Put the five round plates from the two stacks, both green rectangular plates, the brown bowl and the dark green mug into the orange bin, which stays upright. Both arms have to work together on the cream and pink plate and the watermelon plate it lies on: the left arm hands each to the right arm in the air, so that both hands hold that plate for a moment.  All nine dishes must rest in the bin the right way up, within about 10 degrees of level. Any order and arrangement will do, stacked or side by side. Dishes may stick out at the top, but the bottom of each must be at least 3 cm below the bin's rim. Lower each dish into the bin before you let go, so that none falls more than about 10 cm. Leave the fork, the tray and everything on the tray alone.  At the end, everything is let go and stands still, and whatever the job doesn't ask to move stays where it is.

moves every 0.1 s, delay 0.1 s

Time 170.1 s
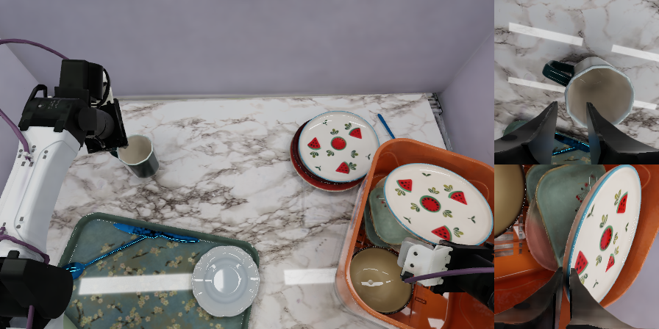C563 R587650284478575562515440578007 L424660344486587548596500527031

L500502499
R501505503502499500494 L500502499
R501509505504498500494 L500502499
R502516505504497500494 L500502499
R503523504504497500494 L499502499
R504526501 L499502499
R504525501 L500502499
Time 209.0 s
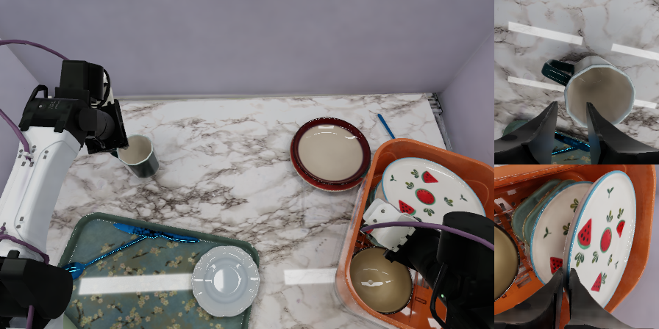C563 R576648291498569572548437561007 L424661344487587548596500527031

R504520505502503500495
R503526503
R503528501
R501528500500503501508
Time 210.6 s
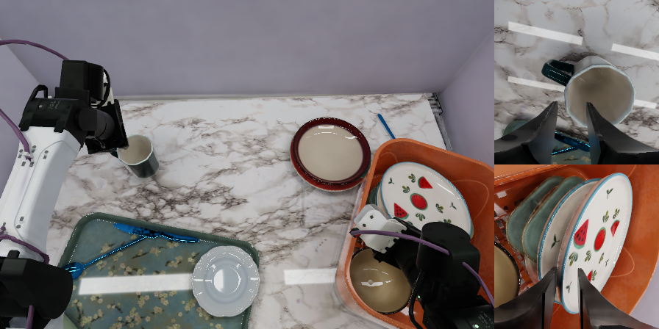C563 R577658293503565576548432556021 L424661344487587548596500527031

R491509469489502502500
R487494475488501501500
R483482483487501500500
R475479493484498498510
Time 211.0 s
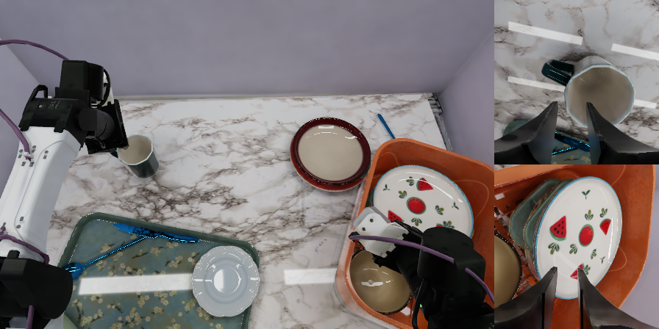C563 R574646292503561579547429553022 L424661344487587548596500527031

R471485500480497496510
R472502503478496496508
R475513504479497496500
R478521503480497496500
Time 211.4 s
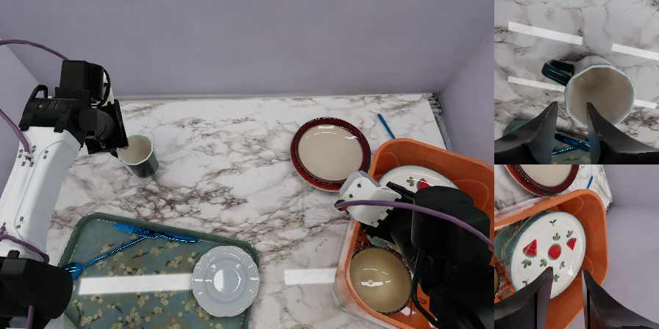C563 R564630302501561579542428555031 L424661344487587548596500527031

R482526497481498496500
R480531502483497497500
R479537506484496496500
R475541513485495496500
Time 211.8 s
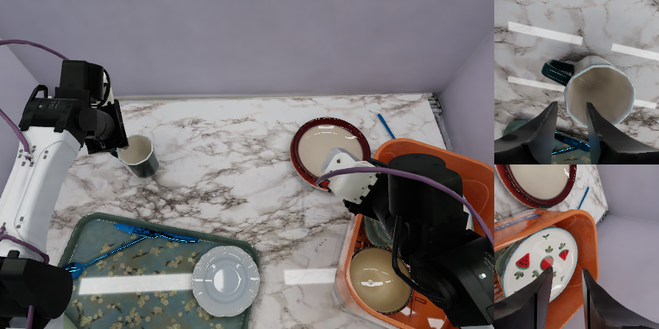C563 R558628309501563578539428558031 L424661344487587548596500527031

R477540510486496496500
R478545510487495497500
R479548510489495497500
R478553514489495497500
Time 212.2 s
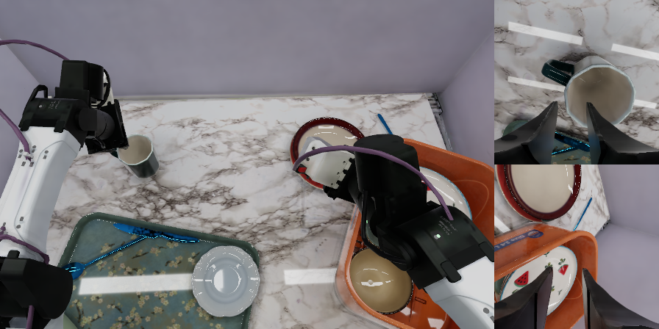C563 R553634317501565576534429561031 L424661344487587548596500527031

R481550508489495497500
R482554506489495497500
R484555503489495497500
R483562505489495497500
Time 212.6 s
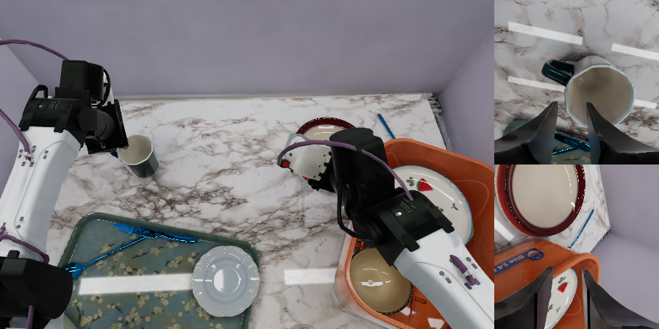C563 R548641324500565576530427562031 L424661344487587548596500527031

R486560498487496497500
R489567494486496496500
R491571491485497497500
R491575492486497497500
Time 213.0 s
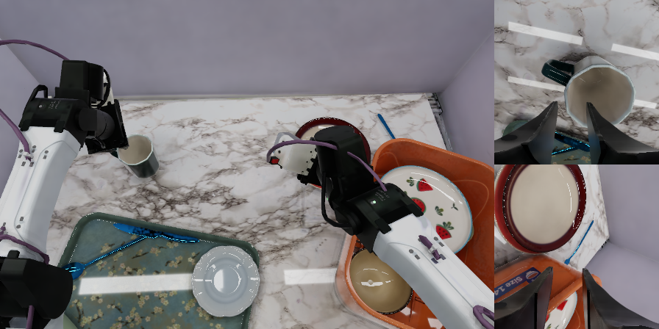C563 R545649330500564576527427562031 L424661344487587548596500527031

R493578490484498497500
R495574486484498497500
R497563483485498498500
R498552481486498499500
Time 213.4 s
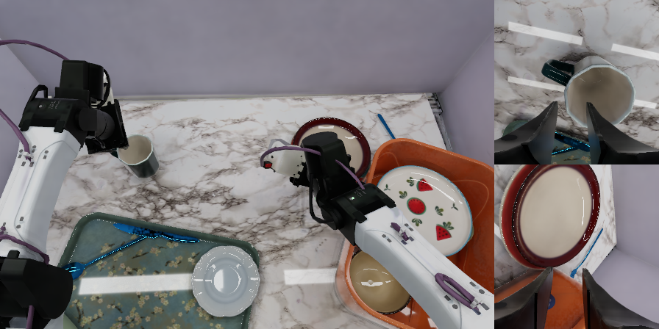C563 R544661334501567575526428564031 L424661344487587548596500527031

R499550480486498499500
R501551479485498498500
R502553478484499498500
R503554476483499498500
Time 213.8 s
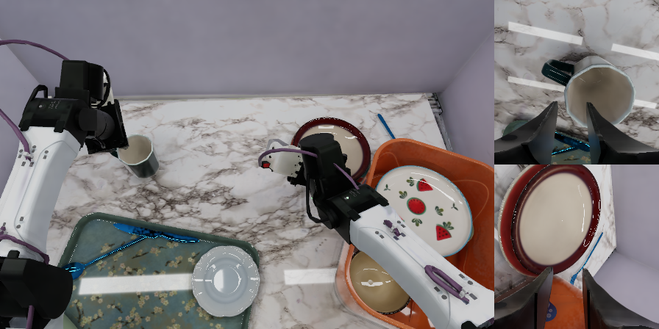C563 R543663335500566576525427563031 L424661344487587548596500527031

R504553475483499498500
R504551475483499498500
R504551475483499498500
R504552475483499498500
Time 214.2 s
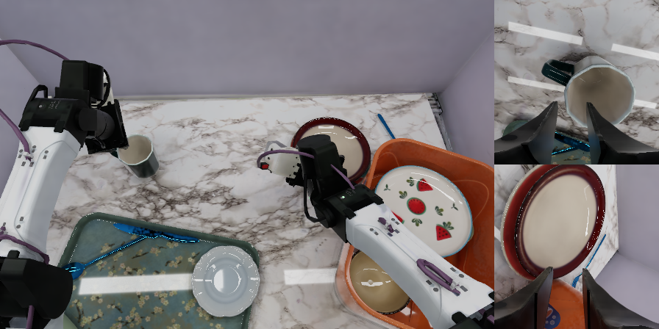C563 R543666336501566575525427564031 L424661344487587548596500527031

R504549475483499498500
R504546474484499499500
R504543474484499499500
R504542474484499499500
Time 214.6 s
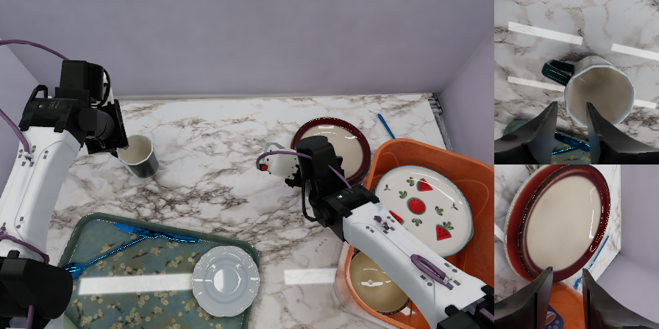C563 R542667336501567574524428565031 L424661344487587548596500527031

R504543473484499499500
R504543473484499499500
R504540474485499499500
R504531479487499499500
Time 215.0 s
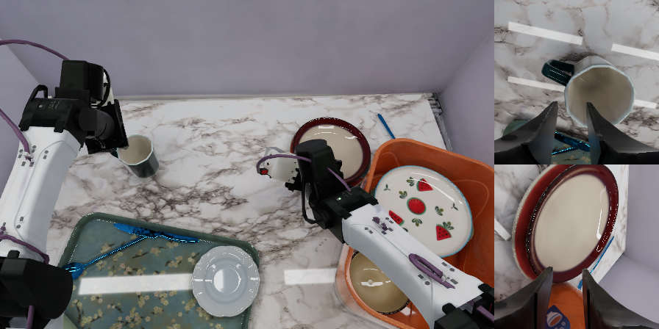C563 R543673333501571570523432569031 L424661344487587548596500527031

R503518485491500500500
R501506492495501501500
R501502496
R502499499
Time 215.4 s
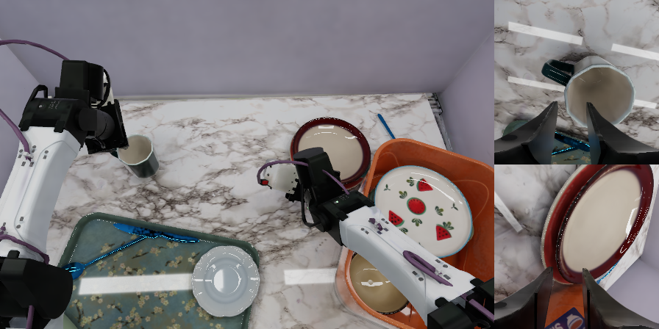C563 R543678329500577564523438575031 L424661344487587548596500527031

R501497501
R501497502
R500496502
R500496502
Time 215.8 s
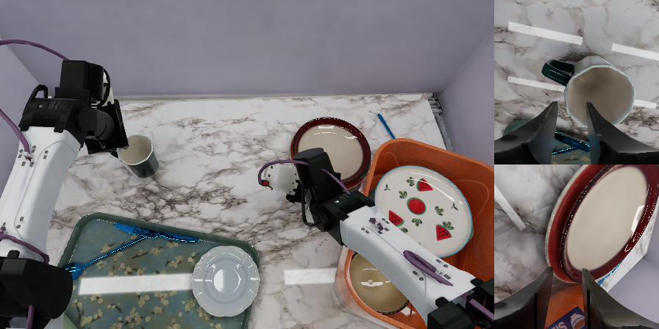C563 R544679329501577563523438575031 L424661344487587548596500527031

R500496502
R499496502
R499496502
R500496502
R500496502
R500496502
R500496502
R500496502
R500497502
R500498504
R500499506502499500500
R501501507
R502503507
R502505507
R502508505
R501509504
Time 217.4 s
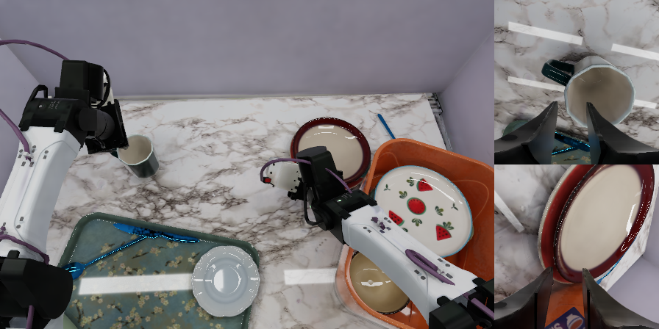C563 R545678331501576565525437573031 L424661344487587548596500527031

R499510502
R499511501
R498511500
R498511500498498498500
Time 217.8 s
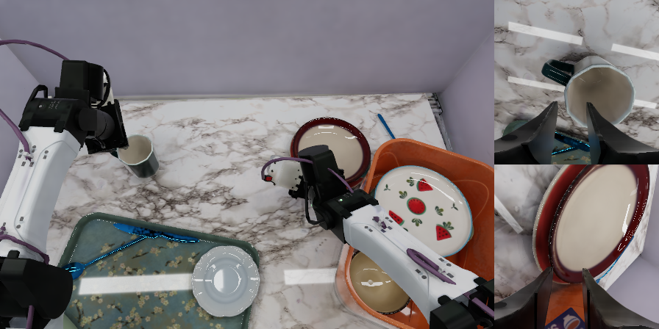C563 R545677331501575566525436573031 L424661344487587548596500527031

R499511500498499498500
R499510499
R498506499
R498501500
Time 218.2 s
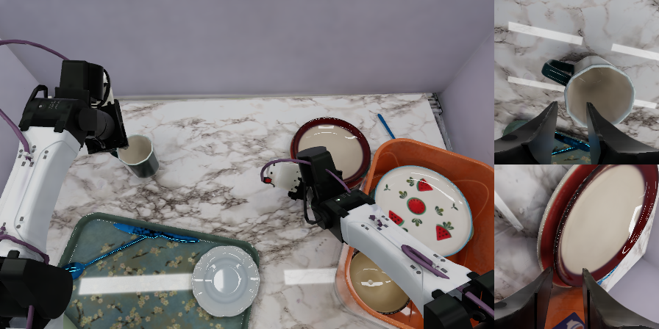C563 R545680331501577564523437574031 L424661344487587548596500527031

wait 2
R499500500
R498501500
R499502501
R500503502
R500503503
R501503504
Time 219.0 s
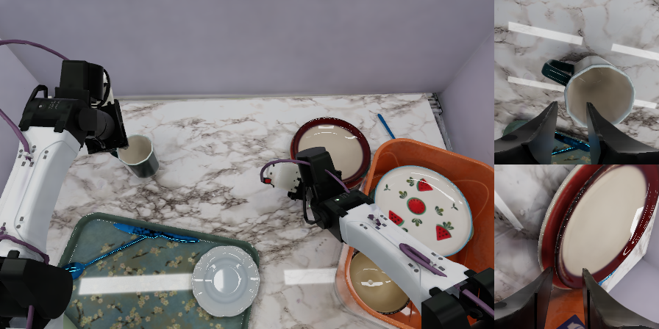C563 R545681331501577564523437574031 L424661344487587548596500527031

R501503505
R501502505
R500501506
R500500507
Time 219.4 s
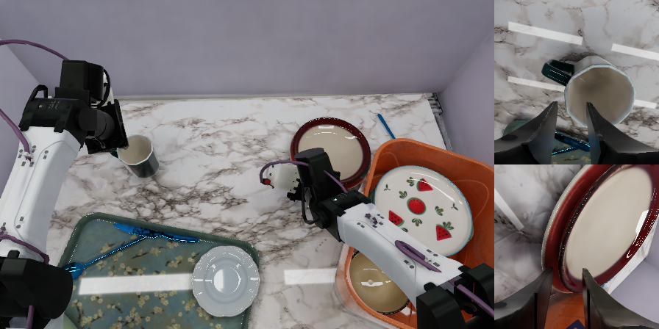C563 R545683332502577564523437575031 L424661344487587548596500527031

R500500508
R501500509
R502500509
R503500509
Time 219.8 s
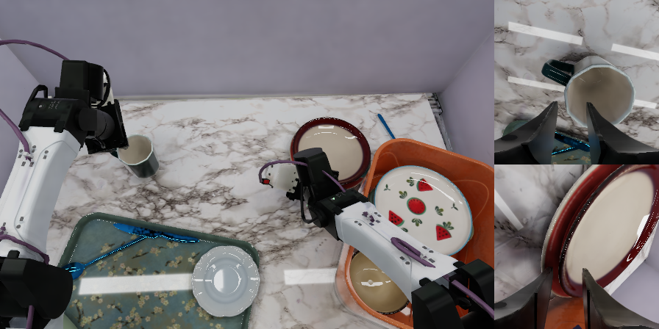C563 R545684333502577564522437575031 L424661344487587548596500527031

R502499507
R501498506
R500497505
R500497504
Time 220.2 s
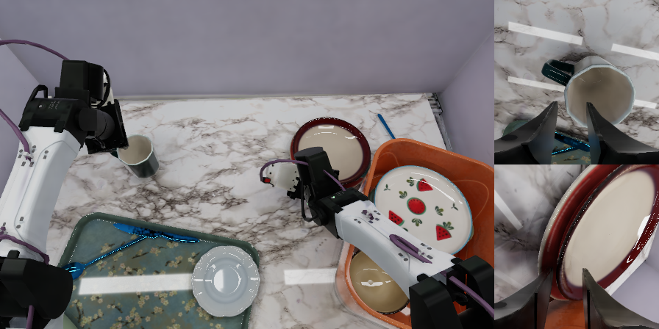C563 R545685334502577564522437574031 L424661344487587548596500527031

R500497504
R500497504
R500497504
R500498502
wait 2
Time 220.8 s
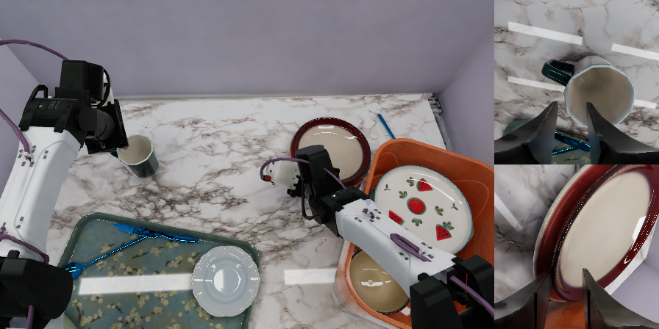C563 R545684335502576565523437574031 L424661344487587548596500527031

hold
R500500501
R501500501500501500500
R501501502
R500501502
R501501502
R501500501
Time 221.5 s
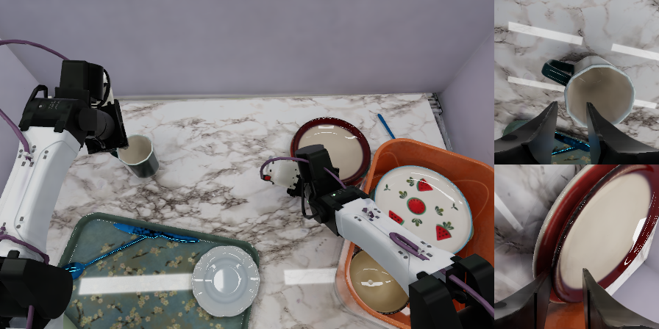C563 R545685335501576564523437574031 L424661344487587548596500527031

R501501500501502500494
R500503499501502501494
R500504498501502500484
R500504497501502500488
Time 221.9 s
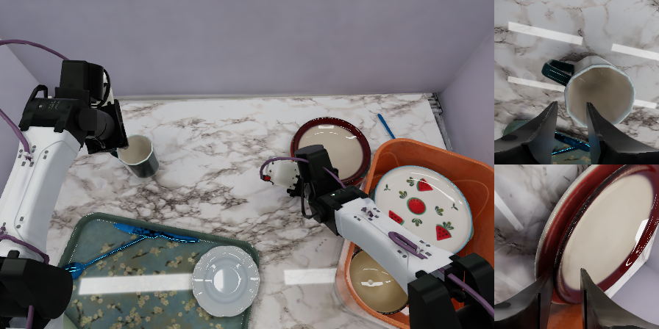C563 R545686335501577564523438575024 L424661344487587548596500527031

R500504496501502500484
R500502495502502500491
R500502496502502500487
R500500497502502500494
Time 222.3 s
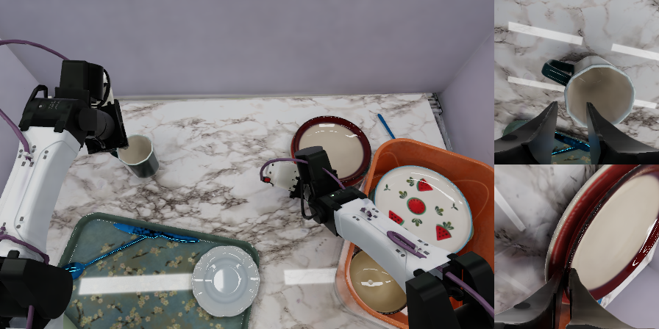C563 R545687334501578563523438575007 L424661344487587548596500527031

R501500496502502500494
R501501496501502499494
R501497495
R501494495499502499494
R500485498499502498494
R498476501498502498494
R495466505499502498494
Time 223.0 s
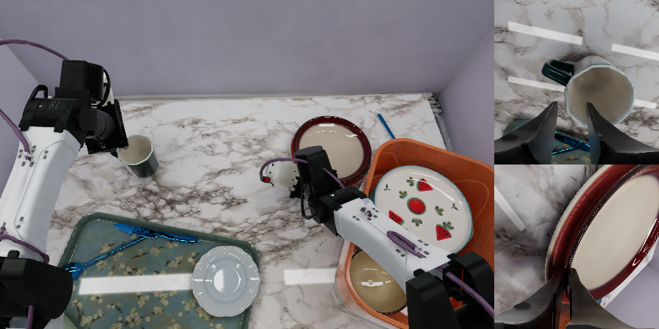C563 R545686334502579561523440577007 L424661344487587548596500527031

R493459510
R491455515503502499494
R489451518506502500494
R488450520509501501494
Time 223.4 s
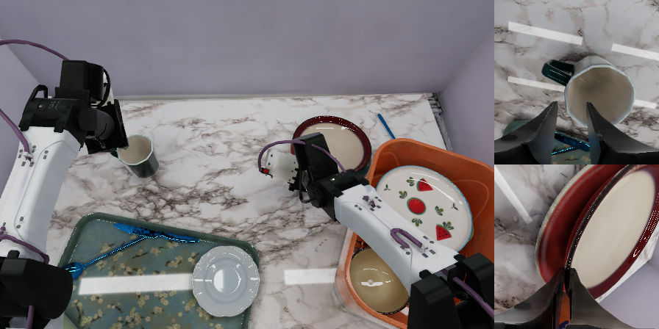C563 R544679336503582557524444580007 L424661344487587548596500527031

R488450520511501502494
R491459516511501501494
R493465514511501500494
R494470512511502500494
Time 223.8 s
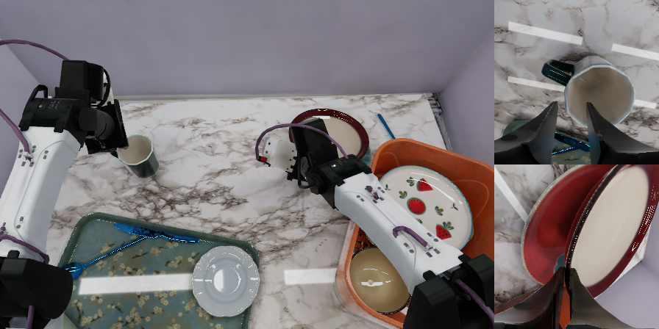C563 R543674338501582557524444580007 L424661344487587548596500527031

R494471511511502500494
R494470512511502500494
R494469513512502500494
R494469513512502500494
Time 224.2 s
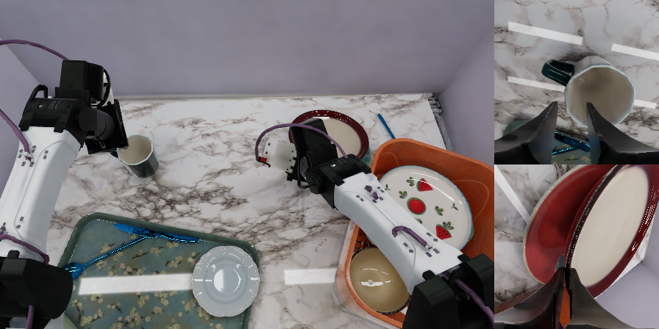C563 R542674338501582557523445580007 L424661344487587548596500527031

R497472512511502500494
R501476511509503500494
R504480508507503500494
R505484505505502500494
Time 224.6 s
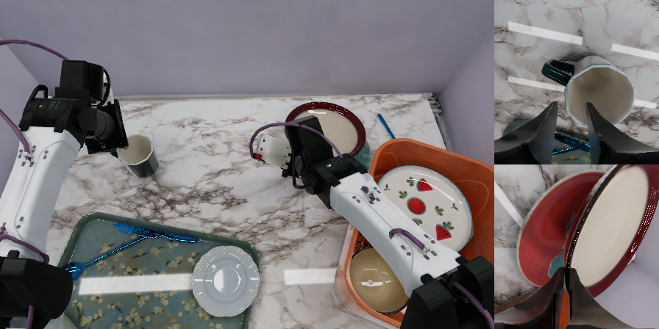C563 R540670340502579562523440576007 L424661344487587548596500527031

R504488502503501501494
R503492500
R502494499
R500497499
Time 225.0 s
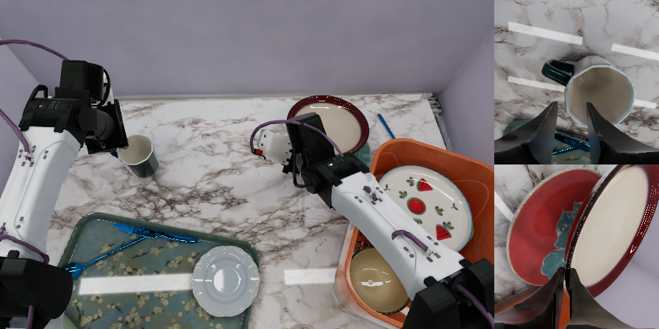C563 R540667341503577564524437574007 L424661344487587548596500527031

hold
R499504499
R499505499
R499505499
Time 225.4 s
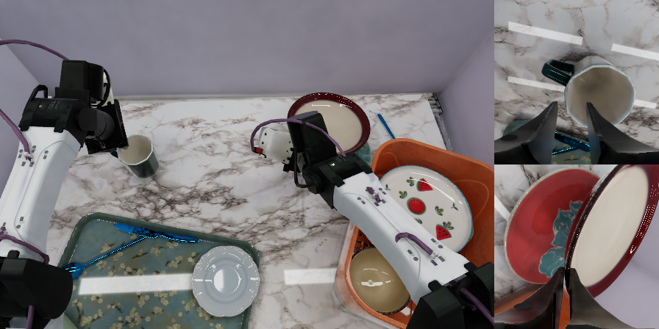C563 R540666341502576565525437574007 L424661344487587548596500527031

R502494493496499499494
R504483486492499497494
R504462483492500497494
R504443483493500498494
R502433481497500500494
R504431476498500500493
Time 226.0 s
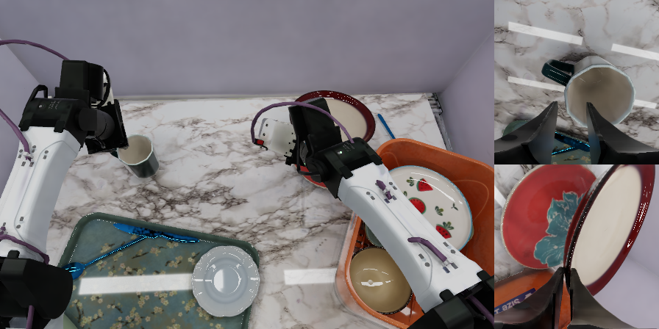C563 R541651340503577563525438575008 L424661344487587548596500526031

R510445462499500500493
R516458452498500500493
R522479446497499499493
R525496447495499498493
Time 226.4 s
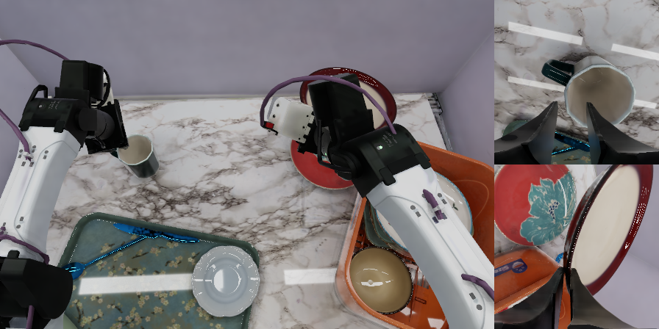C563 R545631331501573568528434570008 L424661344487587548596500526031

R524510455494499498493
R524519463493498498493
R525522467493498498493
R527520469493498498493
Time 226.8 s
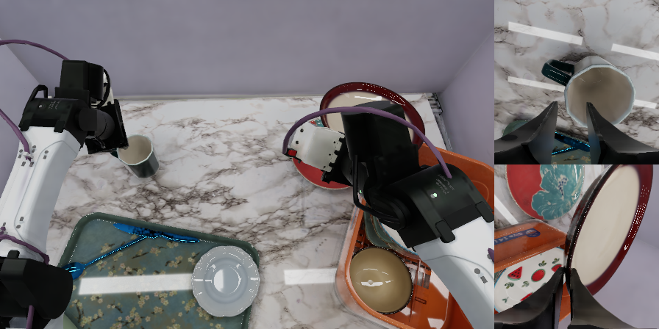C563 R552630316501575566528436572008 L424661344487587548596500526031

R527516470495497498493
R527513470496496499493
R525516470496495499493
R526518471496494499493
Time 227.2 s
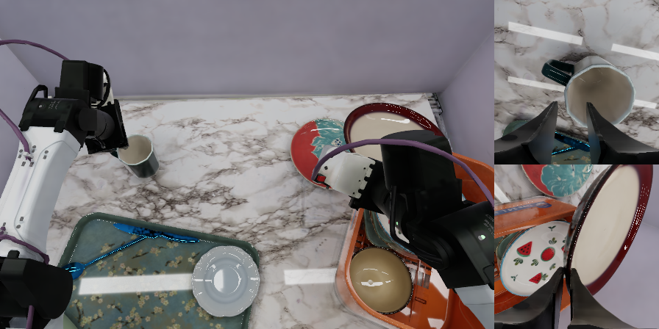C563 R563629305502575566530436571008 L424661344487587548596500526031

R526521474496494499493
R524522478495493499493
R524526481496494499493
R523529483497494500493
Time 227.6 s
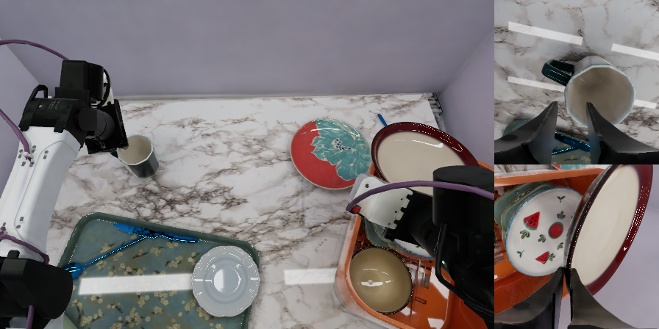C563 R574631294503575566530436571008 L424661344487587548596500526031

R520532485497494500493
R515536491497495500493
R508535499498495500493
R502534506499494501493
